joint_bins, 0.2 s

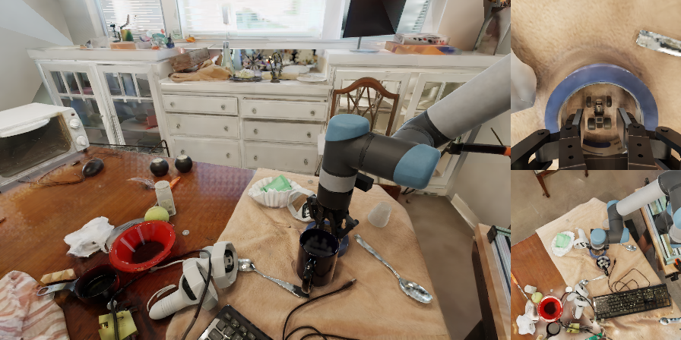R joints -190 -74 127 -142 -90 100, 471 52 38, 0 0 -100, -94 34 0, 32. Camera 383 529 502, 45 -72 -52, -85 -53 -1

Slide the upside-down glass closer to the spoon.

127 117 126 141 128 124 107
